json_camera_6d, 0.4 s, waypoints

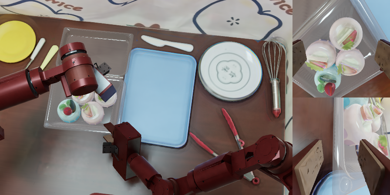R -111 102 1149, -53 -44 72, 7 -87 -48, 35. L -137 -34 1109, 7 22 97, 70 68 -21, 73. Camera 1167, 0 -30 -95
{"right": {"position": [-0.111, 0.102, 1.149], "rotation": [-0.842, 0.206, -0.499, 0.074, -0.872, -0.485], "gripper": 0.035}, "left": {"position": [-0.137, -0.034, 1.109], "rotation": [0.713, -0.693, 0.106, 0.697, 0.685, -0.211], "gripper": 0.073}}

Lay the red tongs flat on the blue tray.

{"right": {"position": [-0.086, 0.118, 1.107], "rotation": [-0.840, 0.239, -0.487, 0.034, -0.873, -0.487], "gripper": 0.034}, "left": {"position": [-0.175, -0.056, 1.070], "rotation": [0.705, -0.701, 0.106, 0.705, 0.677, -0.210], "gripper": 0.074}}
